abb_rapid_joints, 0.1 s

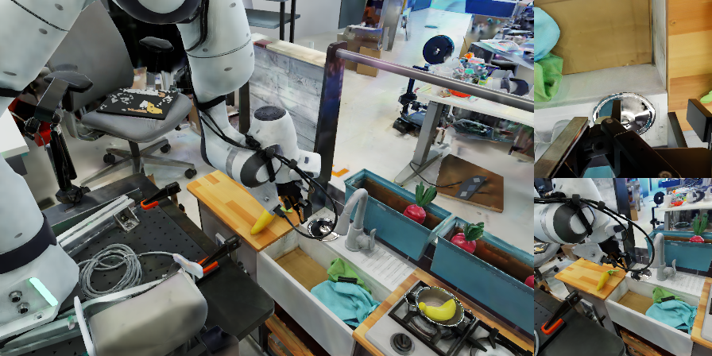R joints -11 46 1 -123 -14 185 9, 587 -70 91, 27 -2 -96, 9 100 1, 60. Camera 67 -587 743, 51 63 -59, 78 -63 0
MoveAbsJ [-11.0,46.1,1.3,-122.8,-13.7,185.1,8.6], vmax, fine, tool0;
g_MoveTo 60.0;

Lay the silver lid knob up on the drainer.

MoveAbsJ [-9.0,43.7,-0.4,-125.0,-12.3,183.5,10.5], vmax, fine, tool0;
